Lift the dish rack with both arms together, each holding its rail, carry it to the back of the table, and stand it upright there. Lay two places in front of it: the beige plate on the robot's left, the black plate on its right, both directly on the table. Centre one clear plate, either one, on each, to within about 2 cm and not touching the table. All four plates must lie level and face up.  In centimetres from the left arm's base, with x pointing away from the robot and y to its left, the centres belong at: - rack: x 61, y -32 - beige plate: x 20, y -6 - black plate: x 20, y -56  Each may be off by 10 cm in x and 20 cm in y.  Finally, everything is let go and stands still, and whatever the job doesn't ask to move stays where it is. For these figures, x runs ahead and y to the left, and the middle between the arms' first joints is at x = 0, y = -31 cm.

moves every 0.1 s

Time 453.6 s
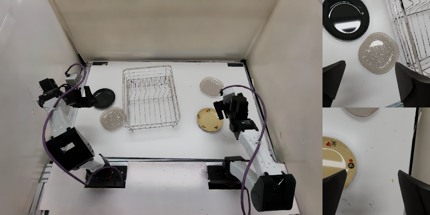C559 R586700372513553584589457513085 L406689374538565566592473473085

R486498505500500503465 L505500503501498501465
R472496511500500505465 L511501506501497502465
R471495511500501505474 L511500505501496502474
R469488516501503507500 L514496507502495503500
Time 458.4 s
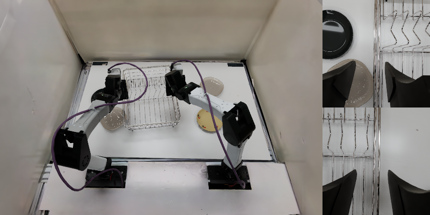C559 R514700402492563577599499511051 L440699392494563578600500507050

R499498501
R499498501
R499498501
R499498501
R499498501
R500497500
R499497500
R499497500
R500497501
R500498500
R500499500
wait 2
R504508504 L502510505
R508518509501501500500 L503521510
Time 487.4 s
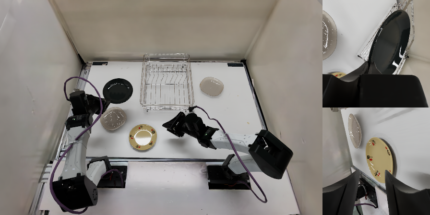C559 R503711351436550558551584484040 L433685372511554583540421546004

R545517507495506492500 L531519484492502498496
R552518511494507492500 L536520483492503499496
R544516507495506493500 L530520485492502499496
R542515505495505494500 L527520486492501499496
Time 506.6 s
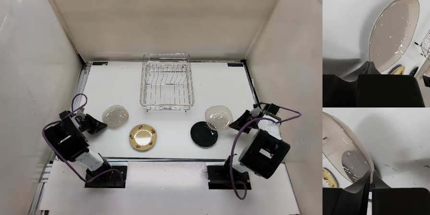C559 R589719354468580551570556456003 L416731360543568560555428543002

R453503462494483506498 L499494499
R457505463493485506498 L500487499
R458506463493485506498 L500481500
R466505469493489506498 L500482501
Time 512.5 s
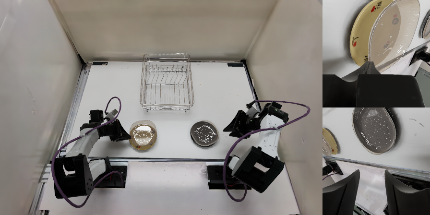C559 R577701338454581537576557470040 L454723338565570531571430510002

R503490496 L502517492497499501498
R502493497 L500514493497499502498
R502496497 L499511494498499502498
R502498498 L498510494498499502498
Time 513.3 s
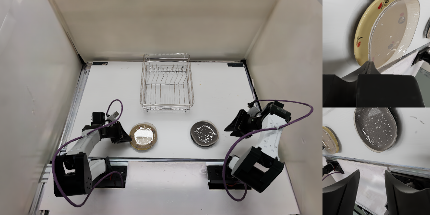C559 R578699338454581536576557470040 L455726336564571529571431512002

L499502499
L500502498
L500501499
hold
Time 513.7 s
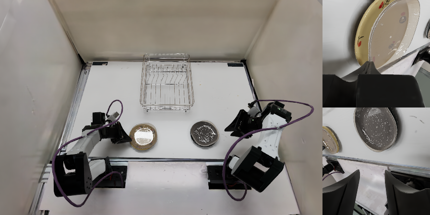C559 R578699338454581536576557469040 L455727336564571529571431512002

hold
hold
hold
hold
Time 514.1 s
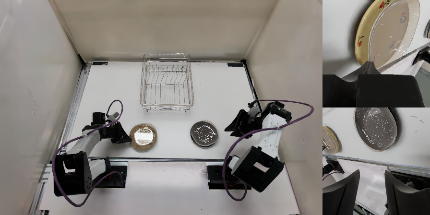C559 R578699338454581536576557469040 L455727336564571529571431512002

L500499500501500500514
L500499500501500500509
L500499500501500500507
hold
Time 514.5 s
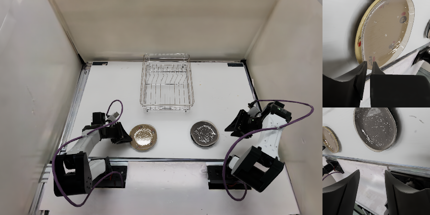C559 R578699337454581536576557469040 L455727336564571529571431512011

hold
hold
hold
L499494503500500503500
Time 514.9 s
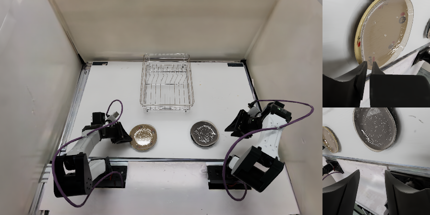C559 R578699337454581536576557469040 L455726336564571530571431511011

L498487506502500505500
L497485506501500508500
L495484507500499509500
L495487504498498510500
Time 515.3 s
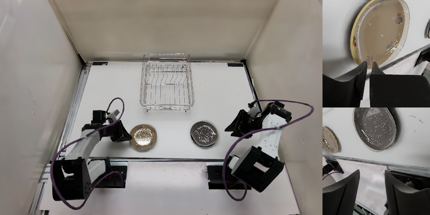C559 R578699337454581536576557469040 L455723337561573531575434508011

L494490501496497510500
L490484500497497510509
L486476501498496509509
L485462497497497507527
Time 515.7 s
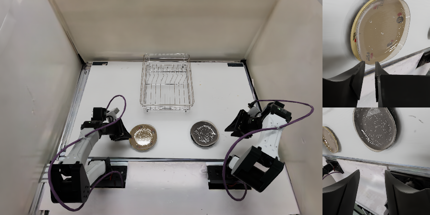C559 R578699337454581536576557469040 L454720337556578530579440509019

L487453491494498505521
L484443486494499503515
L482437483494500503500
L485456482494500502500
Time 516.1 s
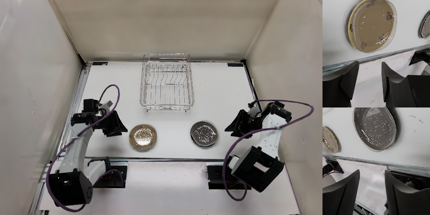C559 R578699337454581536576557469040 L450704338552579532581442512039

L493475482494502501500
L499495483493503500500
L500498487494502499500
L499497494
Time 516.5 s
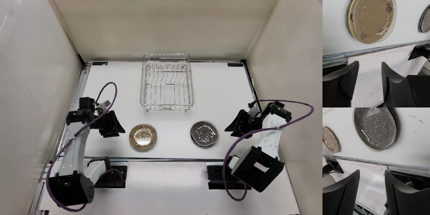C559 R578699337454581536576557469040 L448698334551581528581444513039

L499496497
L500496499
L501495501
L501496502
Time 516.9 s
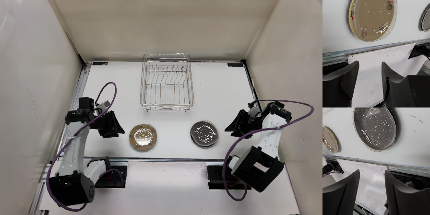C559 R578699337454581536576557469040 L447697333552581527582444513039

L501498502
hold
hold
hold
hold
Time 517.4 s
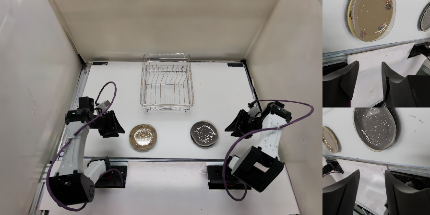C559 R578699337454581536576557469040 L448697333552581527581443513039

hold
hold
hold
hold
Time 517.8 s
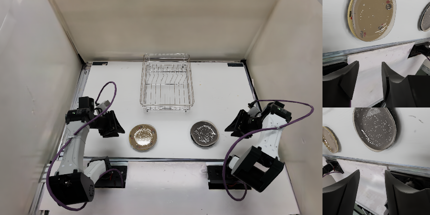C559 R578699337454581536576557469040 L448697333552581527581443514039

hold
hold
hold
hold
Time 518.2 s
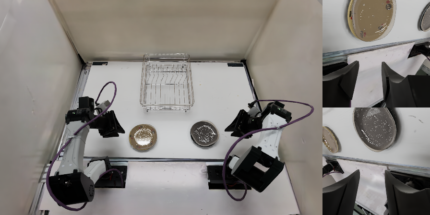C559 R578699337454581536576557469040 L448697333552581527581443514039

hold
hold
hold
hold
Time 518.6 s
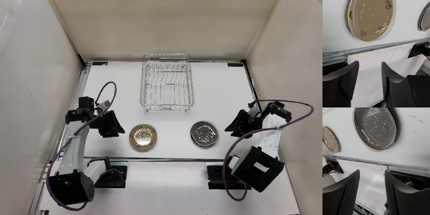C559 R578699337454581536576557469040 L448697333552581527581443514039

done
